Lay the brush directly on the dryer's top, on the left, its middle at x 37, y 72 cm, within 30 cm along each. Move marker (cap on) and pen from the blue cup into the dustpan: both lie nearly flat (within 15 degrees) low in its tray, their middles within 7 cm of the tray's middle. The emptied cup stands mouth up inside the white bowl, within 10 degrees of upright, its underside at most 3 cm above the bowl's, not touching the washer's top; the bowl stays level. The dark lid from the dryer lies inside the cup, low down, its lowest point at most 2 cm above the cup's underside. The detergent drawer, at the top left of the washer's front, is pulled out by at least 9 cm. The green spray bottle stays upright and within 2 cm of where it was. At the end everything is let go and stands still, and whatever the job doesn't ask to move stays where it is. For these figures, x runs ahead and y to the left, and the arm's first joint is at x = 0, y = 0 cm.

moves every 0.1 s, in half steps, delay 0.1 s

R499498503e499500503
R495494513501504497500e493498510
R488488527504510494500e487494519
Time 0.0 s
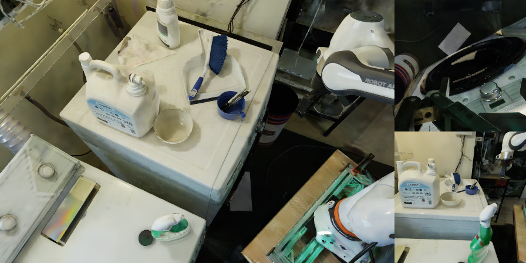C563 R594687365497599487422490438088e636581267

R477480547505518491500e476490535
R466472570508526488500e464486551
R453466589510530482500e451484571
R439466604511534482500e437484585
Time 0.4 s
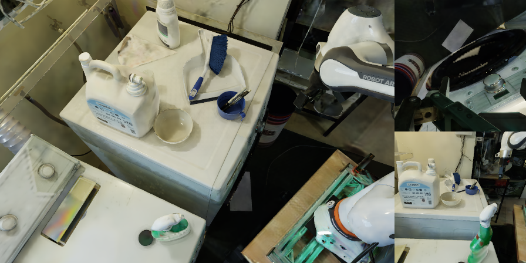C563 R591683371498600491416494447088e633580271

R426466614514538478500e427486596
R413468623515542480500e418490605
R396472626517546479500e412496612
R382476628519546483500e405502615
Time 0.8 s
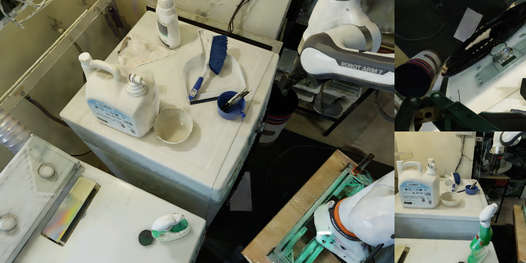C563 R579678385504600498407504464088e625578281

R368482625519548485500e401512617
R357486621521548488500e396520615
R348492615522548490500e395528613
R339500605522548495500e395536609
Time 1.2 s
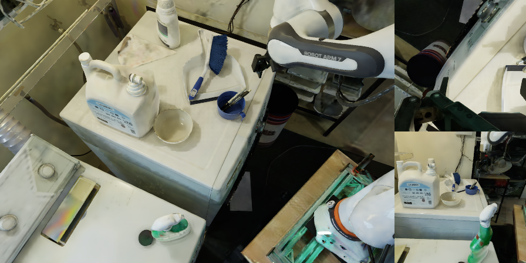C563 R559675399510599507401511488088e613580294

R338506597521548497500e397544603
R337512586520546500500e399550598
R339514577519544503500e402556588
R345518565518542505500e408558579
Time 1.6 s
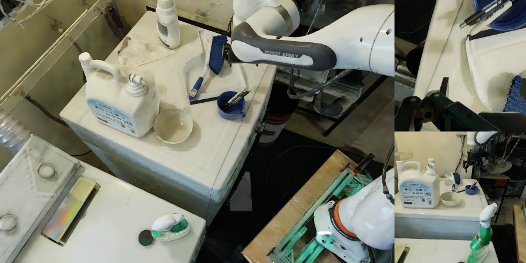C563 R535676408511598514401509511088e600585305

R355518554516540506500e416558571
R369518546514536507500e425558562
R384518539512532508500e432554555
R404514535510528507500e444550545
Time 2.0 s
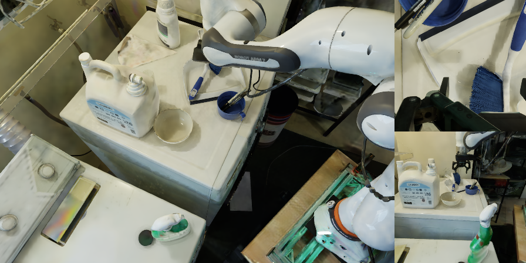C563 R515680412509598518404504529088e591591313

R424510530507522506500e453542537
R448506526505516502500e465534529
R469500523504510500500e476524520
R482498519504506498500
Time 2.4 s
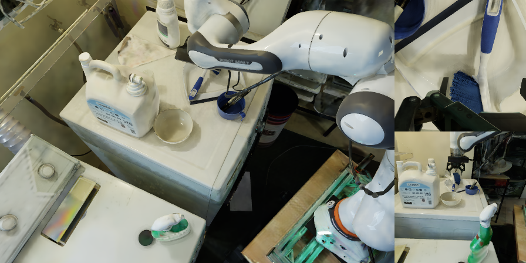C563 R506682414507598520407500537088e586595317

R491494515
R494494511
R494494511
R496496511
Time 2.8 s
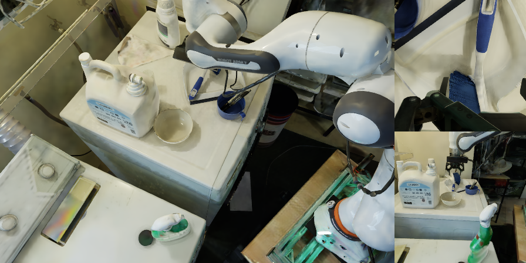C563 R506681415507598520407499537088e585596317

R497498508
R497500503
hold
hold
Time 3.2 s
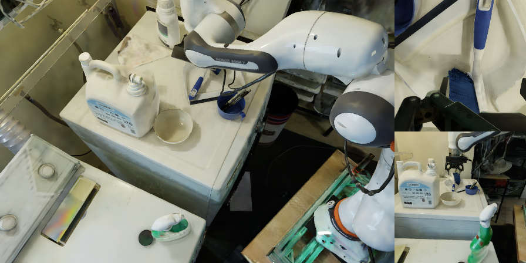C563 R505681416509597521408500538088e584596318

hold
hold
hold
hold
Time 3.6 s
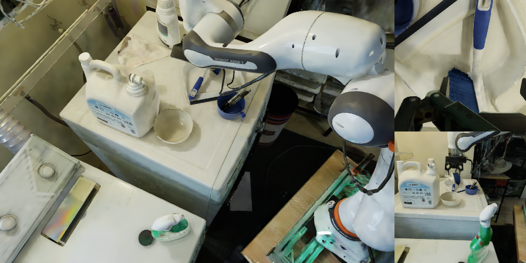C563 R505681416509597521408500539088e584597318

R501522506504500509479
R500544511509500520479
R501568517511500530462
R509580516513500534472
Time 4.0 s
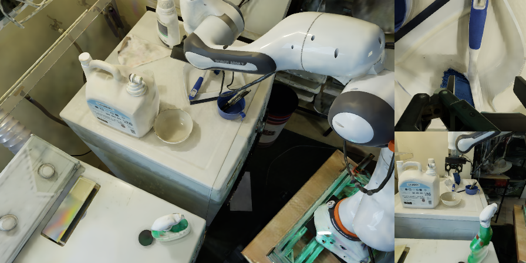C563 R503685418504597524408494538066e584597319

R518586510513502538480
R523586503513502543490
R525566493510502537500
R524546489507500525500
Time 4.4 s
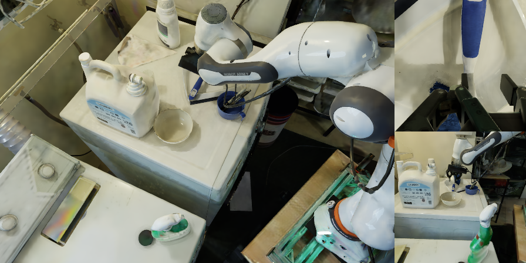C563 R503696423490595531410479537046e586597320

R500500500500500500500
R500500500
R504490494
R501490497
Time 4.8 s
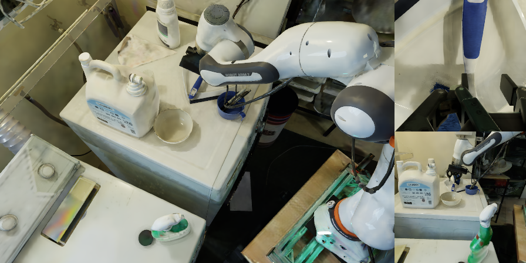C563 R503696423490595531410478537046e586597320

R502492499
R504496498
R504498498
R504498498
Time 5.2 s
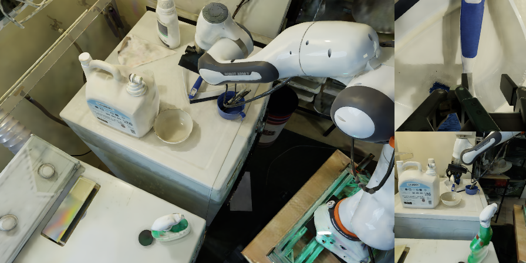C563 R503695423490595531410479537046e586596320

R504498498
R510498493502500505500
R518498487502498510500
R525498482503498516500
R531498477504498518500
R530506478502496519500
R521512479500496515500
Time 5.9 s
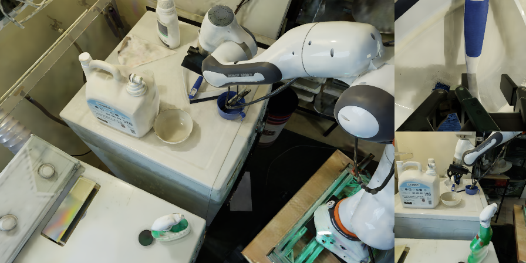C563 R505697423486594532411474537046e588595319

R513520485501496513500
R505526491502496510500
R500528496501496508500
R498528501501496508500
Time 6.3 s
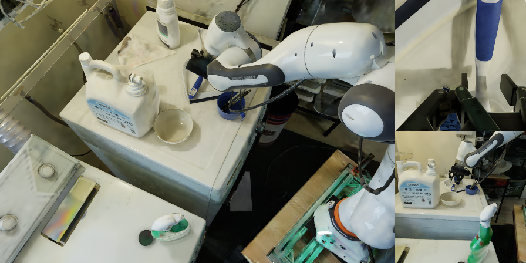C563 R506700422484593532411472537046e588595319

R495526504501496508500
R495522504501496508500
R497514503501496506500
R499506503501496506500
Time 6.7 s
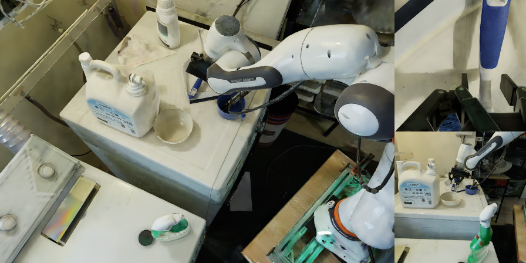C563 R506703422483593532411472537046e588596320

R499502503501498506494
R497500503501498508494
R497500503501498508500
R498502501501498506500
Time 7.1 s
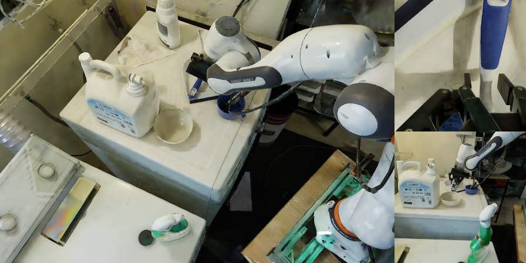C563 R505703423482593532412470536039e588596321

R501504497
R502504495
R500502496
hold
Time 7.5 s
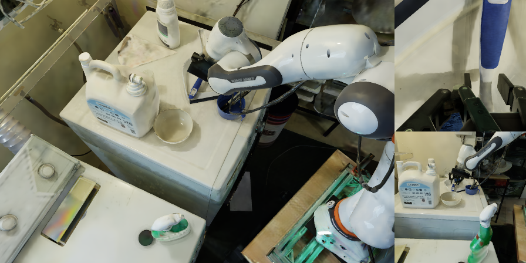C563 R505704422480593532412469536039e588596321

hold
R502496499
R502496499500500500460
R502496499500500500460
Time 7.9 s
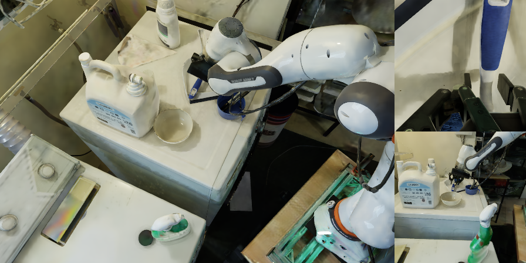C563 R505704422480593532412469536037e588596321

R502496499500500500463
R502496499500500500473
R502496499500500500483
R502496499500500500484
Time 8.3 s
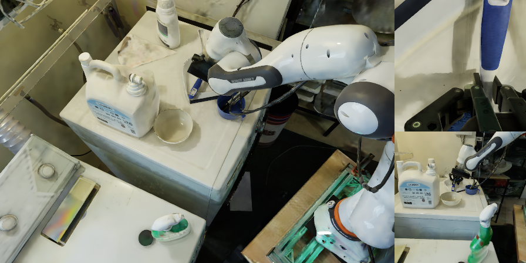C563 R505704423480593532412469536016e588596321

R502496499500500500484
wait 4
R500464496
R500430491
R499396468
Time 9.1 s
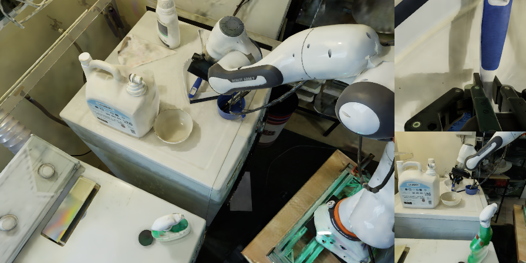C563 R505700423479592533412467535016e590594319

R499376444
R496372414
R496376394
R501420414496504495490
